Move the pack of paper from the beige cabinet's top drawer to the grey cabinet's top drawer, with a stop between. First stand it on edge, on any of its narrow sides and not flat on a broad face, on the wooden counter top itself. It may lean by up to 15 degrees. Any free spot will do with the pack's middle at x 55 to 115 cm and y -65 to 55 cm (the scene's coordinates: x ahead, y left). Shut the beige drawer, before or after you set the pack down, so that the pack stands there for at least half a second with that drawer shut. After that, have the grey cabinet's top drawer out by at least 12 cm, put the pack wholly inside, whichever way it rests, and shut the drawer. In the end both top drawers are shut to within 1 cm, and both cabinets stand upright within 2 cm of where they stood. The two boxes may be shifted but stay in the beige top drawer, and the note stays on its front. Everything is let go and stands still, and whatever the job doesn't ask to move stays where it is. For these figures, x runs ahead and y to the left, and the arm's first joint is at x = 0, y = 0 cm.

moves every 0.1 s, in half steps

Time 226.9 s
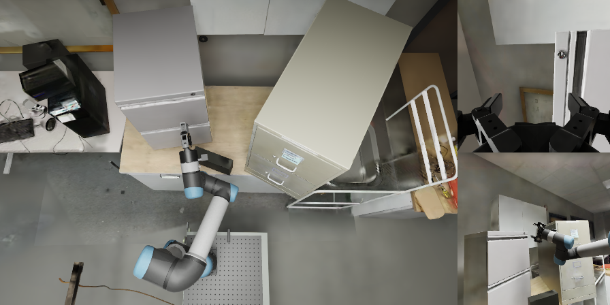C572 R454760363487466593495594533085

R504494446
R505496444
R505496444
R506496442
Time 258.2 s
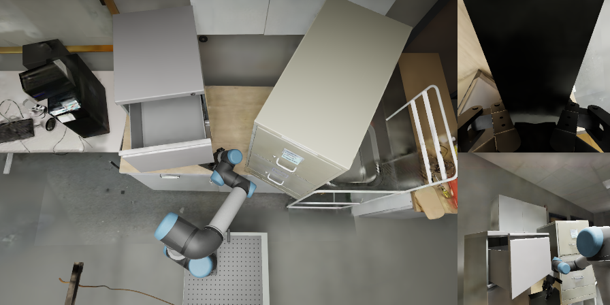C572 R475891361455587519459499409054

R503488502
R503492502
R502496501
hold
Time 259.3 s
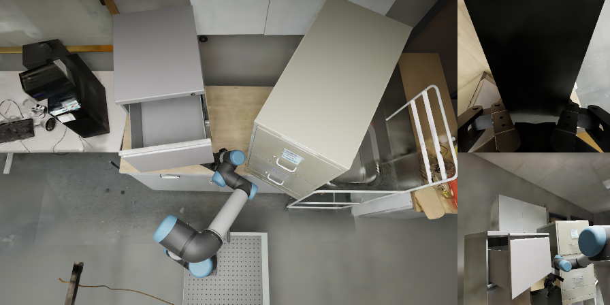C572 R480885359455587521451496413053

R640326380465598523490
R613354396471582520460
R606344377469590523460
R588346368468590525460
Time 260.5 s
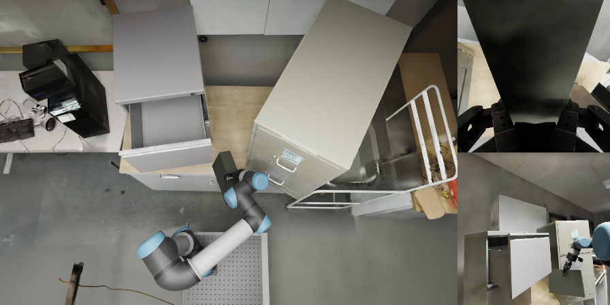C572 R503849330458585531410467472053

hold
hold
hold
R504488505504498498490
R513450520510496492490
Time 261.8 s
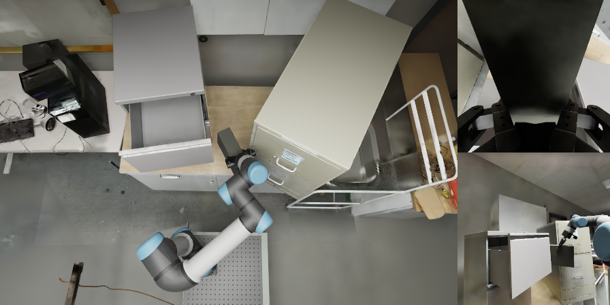C572 R507798343475582552411502454053

R475302524534480469490
R458270518539478465490
R442254506541476462490
R450302504534480469490
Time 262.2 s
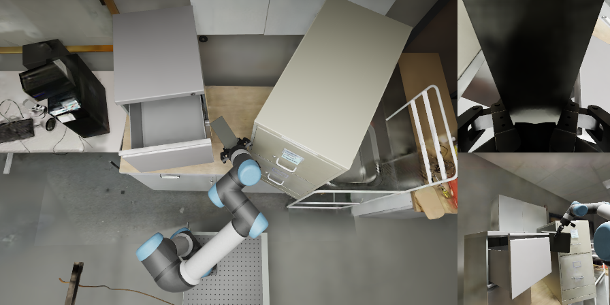C572 R503770344482576563417523449054

R441300496533480466490
R440324490531480470490
R449358491525484476490
R463400495518488483490
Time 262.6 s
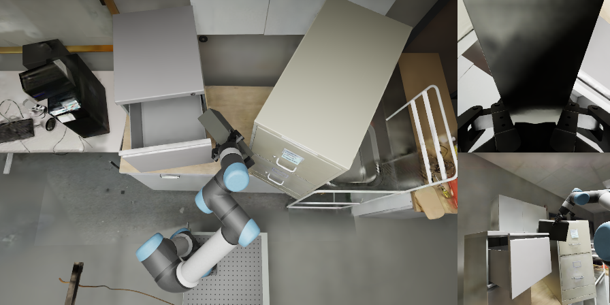C572 R496748343487569571425540447054

R478442501511492490490
R490472505506496494490
R497490508
R502498508
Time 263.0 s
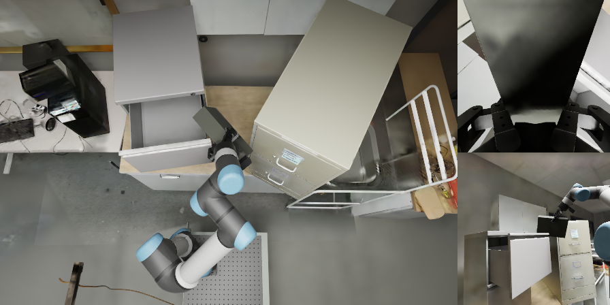C572 R493742342488567573428544447054

R504502509
R505502508
R503504507
R502502504
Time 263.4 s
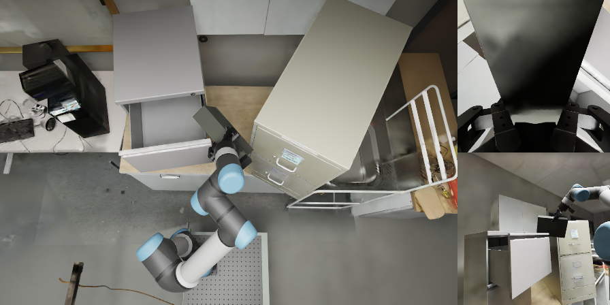C572 R493742343488567573428545447054

hold
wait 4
R489502507498494499490
R458502525496476491490
R410506549491452480490
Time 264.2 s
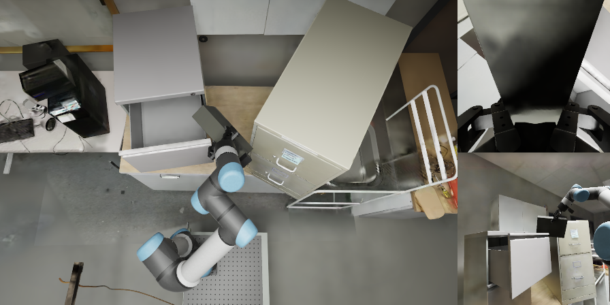C572 R492742344486568572430545444054

R352510574489424469490
R294520590488398459490
R244530594489378453490
R288528570493400462490
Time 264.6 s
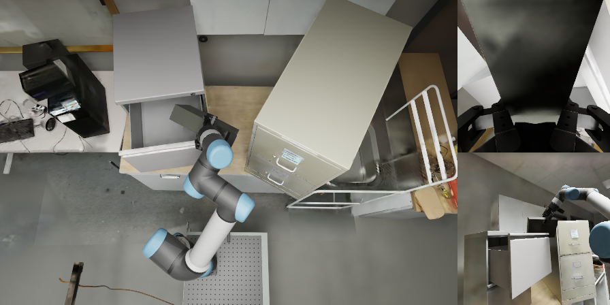C572 R470744354471574561463550422053

R270536558496396462490
R269542541497398463490
R273546527498402466490
R308540516499418471490
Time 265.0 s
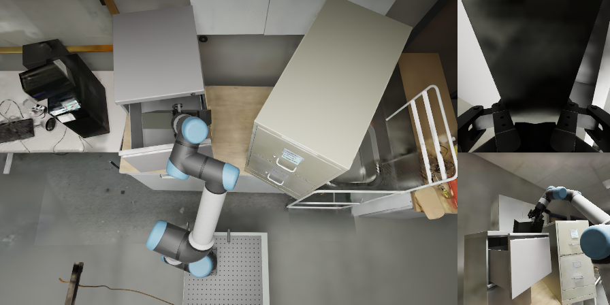C572 R443749361460580545506551414052

R365530507500444481490
R419520501500466488490
R458510499500482493490
R481506497499492497490
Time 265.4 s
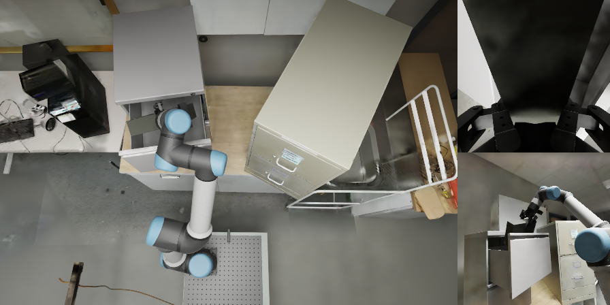C572 R430752361457582537525550417053

R491502499
hold
hold
hold
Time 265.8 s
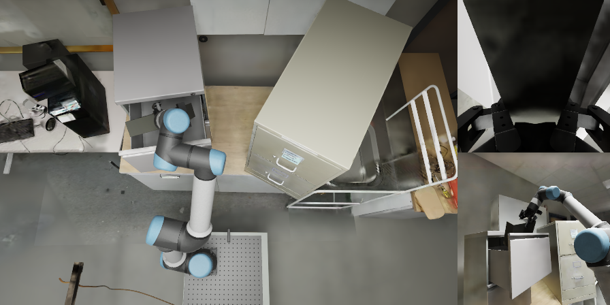C572 R429752361457583537526550417053

hold
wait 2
R502512501497502501490
R500524504493502500490
R498536506489502503490
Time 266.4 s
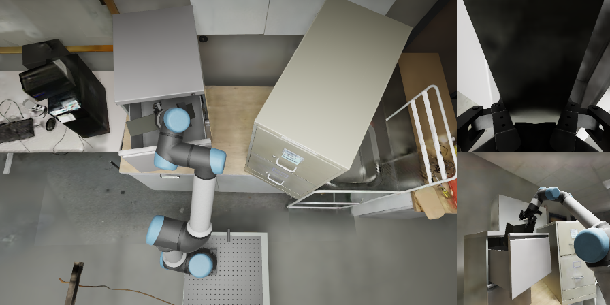C572 R430753362457583536526549417053

R498540503487502501490
R495542504486502503490
R495546504486502503490
R495546504486502503490
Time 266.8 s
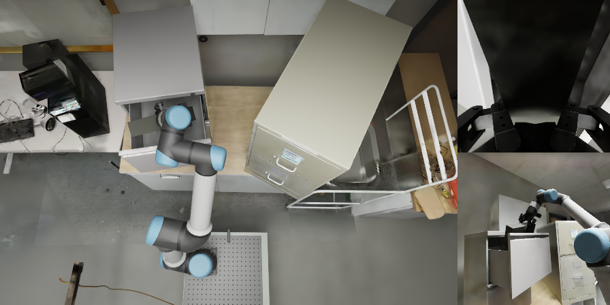C572 R429759363457585531524544414054

R495546504486504503490
R496544502486504503490
R494544501486504503490
R494542501486502503490
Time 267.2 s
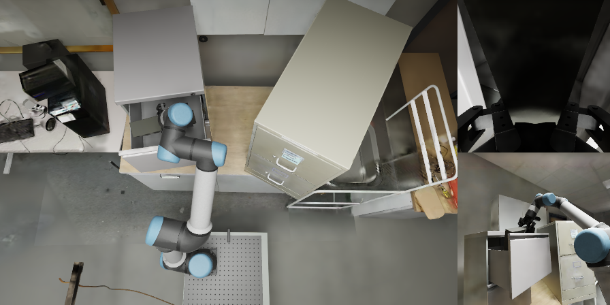C572 R429765364456586526522539411054

R494542501486502503490
R494542501486502503490
R494544501486502503490
R495548504483504504490
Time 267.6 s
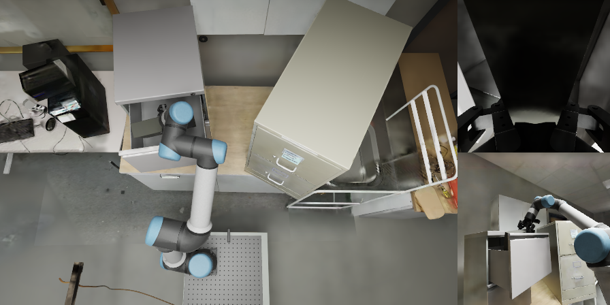C572 R429770365455587522521534409054

R497550505483504504490
R496552507483504504490
R496552507483502504490
R496554507483502504490
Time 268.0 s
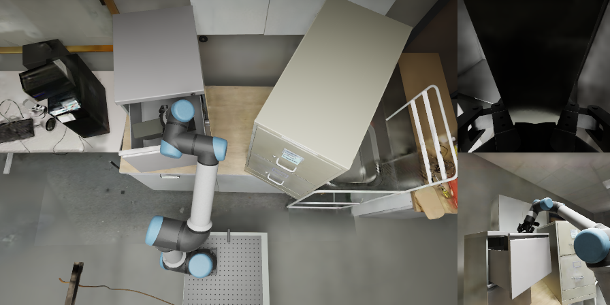C572 R428775365454587517519529406053

R495554508483502504490
R496552510483502504490
R496552510483502504490
R496552510483504504490
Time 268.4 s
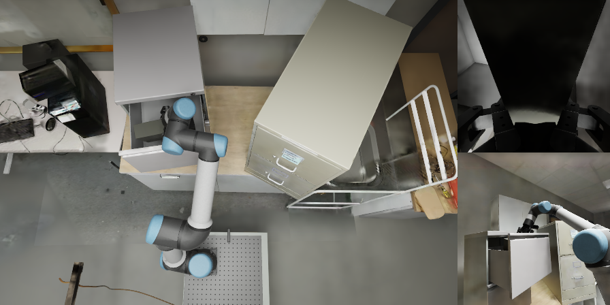C572 R428781366453588512518523404054

R496554507483504504490
R496554507483504504490
R496554507483502504490
R495554508483502504490
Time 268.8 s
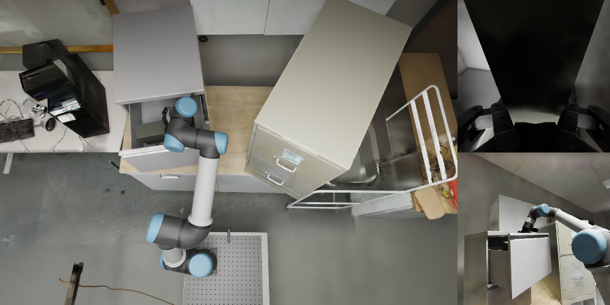C572 R427787367452588508517517403054

R495554508483502504490
R495554508483502504490
R495554508483504504490
R495554508483504504490
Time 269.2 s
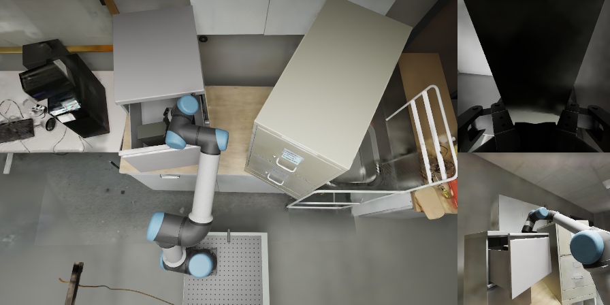C572 R427793368451587503516512402054

R495554508483504504490
R495554508482504505490
R496554507482502505490
R494552506482502505490
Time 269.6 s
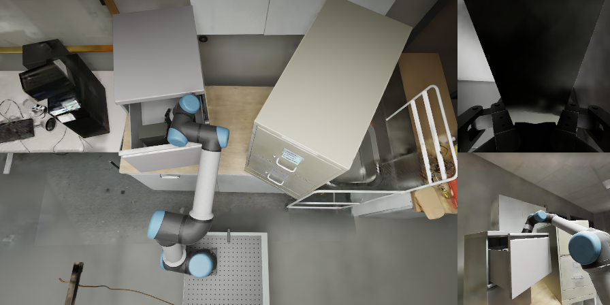C572 R427799370450587498514506401054

R495548504486502503490
R496542502489502503490
R497536501494502501490
R497530501
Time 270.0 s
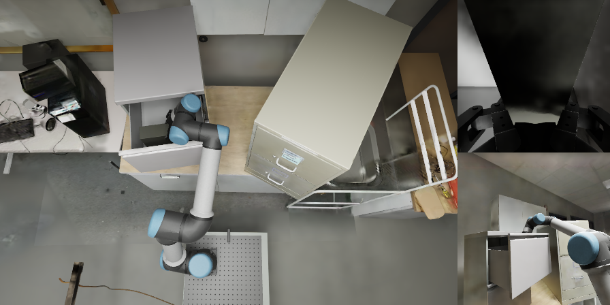C572 R427804370449586494513501401054

R498522499
R498512496
R497504493500500500531
R497500493500500500531
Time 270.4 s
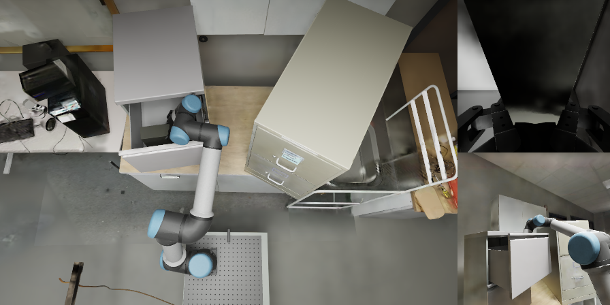C572 R427806371449586494513501401054

R497500493500500500531
R497500493499500502531
R497498493499500502530
R497498493499500502517
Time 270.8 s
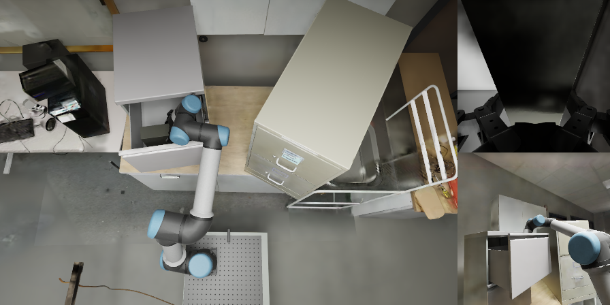C572 R426806371449586494513501401083

R499498494
hold
hold
hold
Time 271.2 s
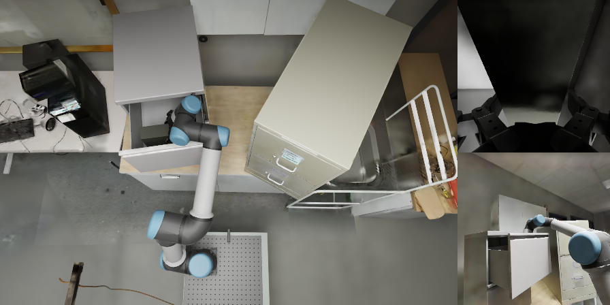C572 R426806370449586494513501401085

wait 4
R502488501
R502476501
R501466503
R501460503
R501468506
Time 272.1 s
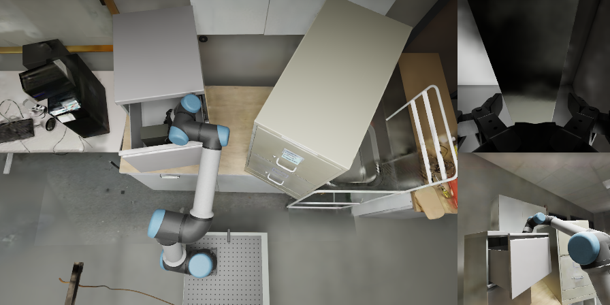C572 R426801369449586494513501401085

R501466506
R501466506503500499500
R500474507
R500482507504502500500
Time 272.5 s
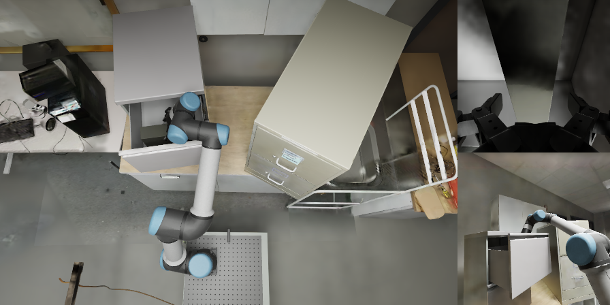C572 R426796369449586495513502401085

R500492507
R500498507
R500500507
R500502504
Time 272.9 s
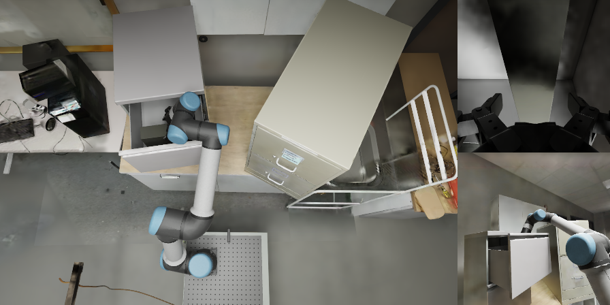C572 R426796370449586496512503401085

hold
hold
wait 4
R503480502508502503500
R510422504530510512500
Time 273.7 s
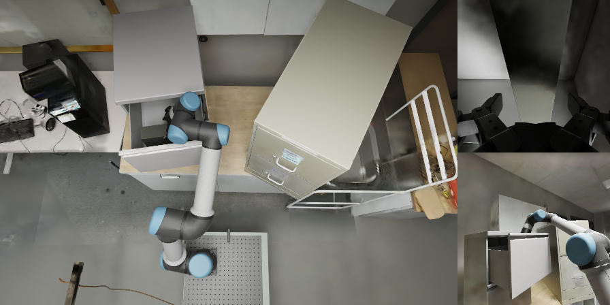C572 R426795370448585498512504401085

R517344499559518523500
R523262482590522533500
R519288477579518529500
R517254451591516529500
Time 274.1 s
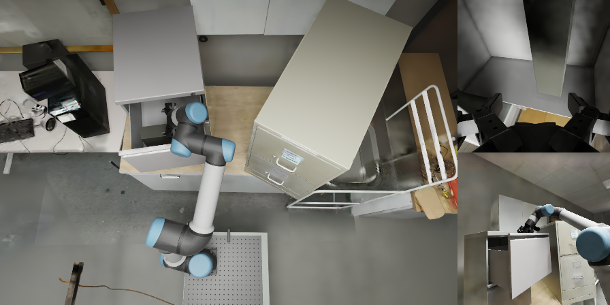C572 R429774370440576525502533406085

R510258428588510525500
R505288425577508520500
R502344437558504513500
R497402456536502506500
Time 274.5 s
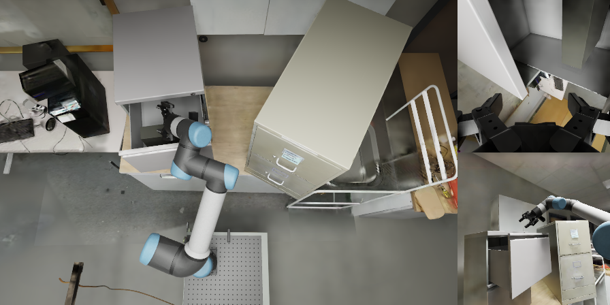C572 R430749363435558549494560420085

R498446473519500503500
R498472485511500502500
R499486490
R499492494
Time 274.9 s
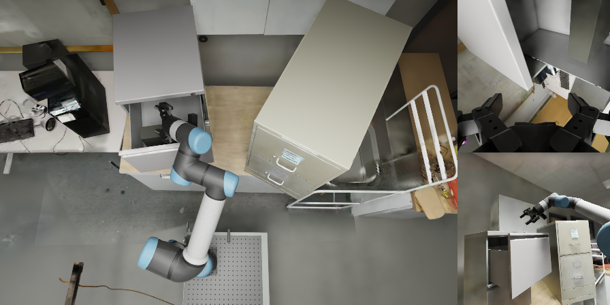C572 R430745361435554553493565424085

R499496494
R499498497
hold
hold
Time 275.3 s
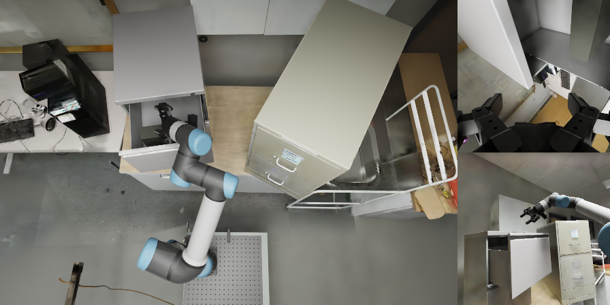C572 R429744360435554553493566425085

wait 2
R503504495
R509512478502500497500
R520524453505502492500
R530540422510502488500
R537562393515502484500
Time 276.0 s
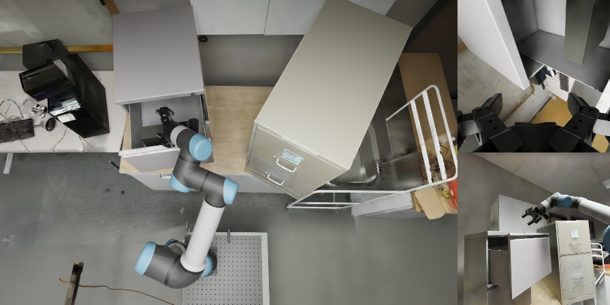C572 R431746355436554554494567426085

R537586370517502480500
R534612356519504477500
R528636350520504475500
R522654353520504475500
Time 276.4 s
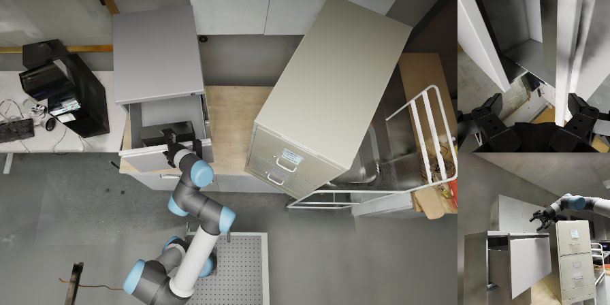C572 R436758339442556559500573432085

R514664365518502476500
R508662382517502477500
R503646405514502481500
R500614432511502486500
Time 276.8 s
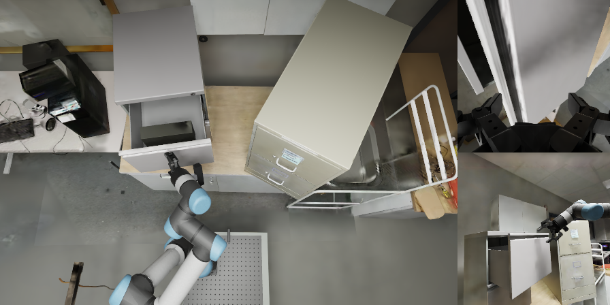C572 R437777324448556564506577437085

R499576457506500490500
R499546476503500495500
R500524488
R500512496
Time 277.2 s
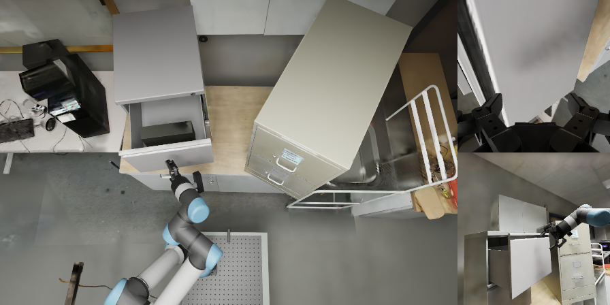C572 R437784320450557565509579439085

R501506498
hold
hold
hold
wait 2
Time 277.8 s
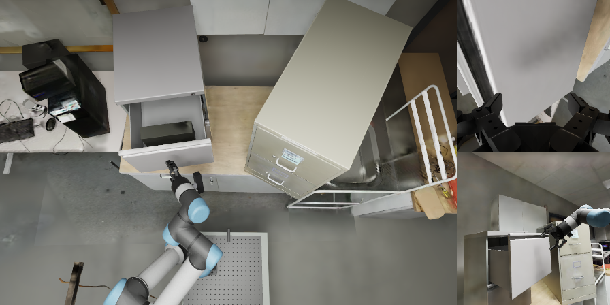C572 R437784319450557565509578439085

R499498513500500500460
R497498524500500500460
R496498536500500500460
R496500545
